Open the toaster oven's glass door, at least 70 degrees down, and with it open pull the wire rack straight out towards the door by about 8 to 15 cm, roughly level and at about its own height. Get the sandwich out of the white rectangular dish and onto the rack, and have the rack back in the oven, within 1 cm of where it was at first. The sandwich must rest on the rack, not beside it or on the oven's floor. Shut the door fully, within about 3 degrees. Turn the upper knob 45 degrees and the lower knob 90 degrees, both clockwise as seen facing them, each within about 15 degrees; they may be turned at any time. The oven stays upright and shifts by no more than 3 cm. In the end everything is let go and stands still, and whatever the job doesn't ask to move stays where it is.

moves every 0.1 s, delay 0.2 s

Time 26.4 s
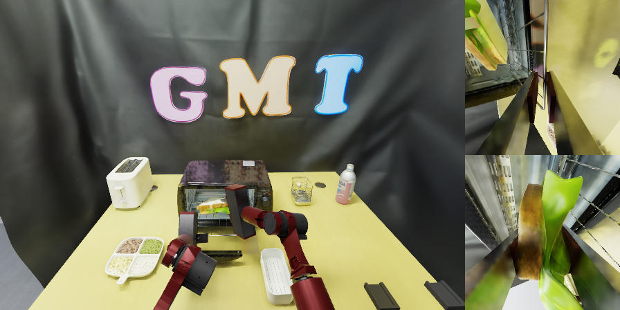C524 R492627420456541580519591464033e552629294 L466642396499560580500580440010e443644281 E500524

hold
hold
hold
R500502502498500499490
R499503503496500498490
R498505504493499496519
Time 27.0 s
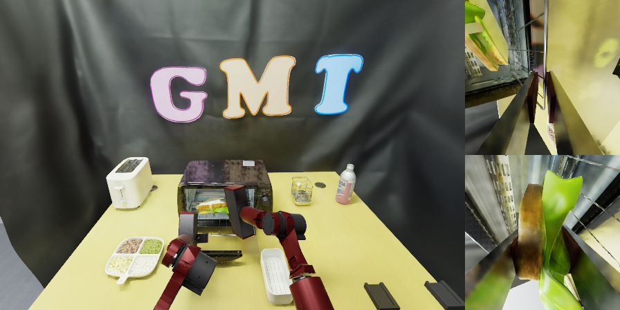C524 R491628421456541580519591464033e552628295 L466642396499560580500580440010e443644281 E500524

R498506505491499495519
R502503498494500496520
R505501492496500497515
R510501482
R514499475
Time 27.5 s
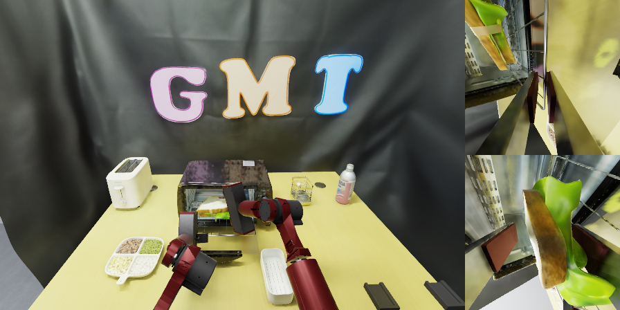C524 R492631421459553574526585453065e551623299 L466642396498560580500580440010e443644281 E500524

R517498473
R520494473
R526488472
R532482472
R526485479
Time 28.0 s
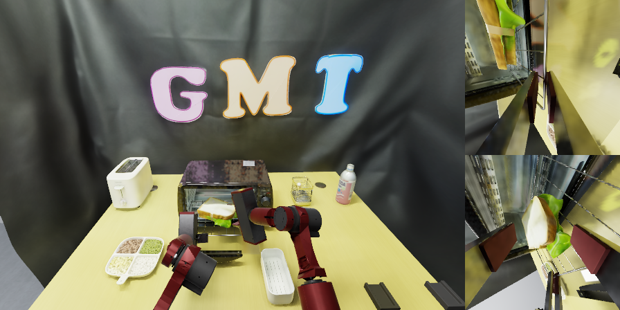C524 R501628408459554573526584452067e551631291 L466642396499560580500580440010e443644281 E500524

R519489485
R510494492
R503499498
R500500500
hold
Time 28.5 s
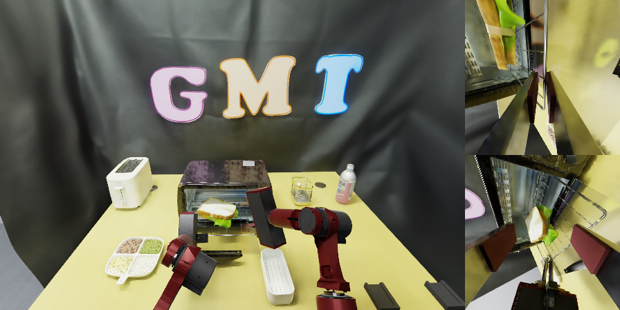C524 R511622399459554574526584452067e553635288 L466642396499560580500580440010e443644281 E500524

hold
R509500498504498493500 L499498503
R517500496508495486500 L498497506
R528500494512493477500 L498498512
R537501492516491470500 L498497517
R540501492517490469493 L499497520
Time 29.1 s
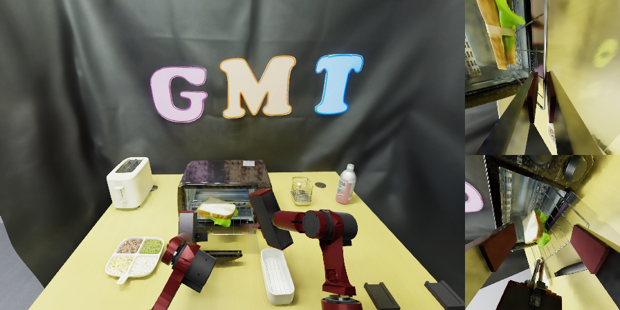C524 R517622398464554576541583462067e559638288 L466641398499560580500580440010e443643282 E500524

R540501492516490469493 L499499522
R539502493517491469494 L499499522
R538503495517491469495 L499499522
R526504499515488469500 L500498522
R515505503513486469500 L500498522
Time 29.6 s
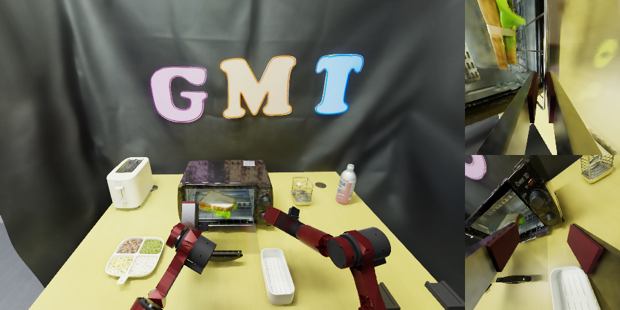C524 R538622394478543587587549497059e583648287 L465641409499560580500580439009e442638290 E500524

R511506505512486469500 L499499522
R510505506512486469500 L499499522
R509506507512485469500 L500499521
R508506508511485469500 L500499520
R508504506509489476500 L501500515
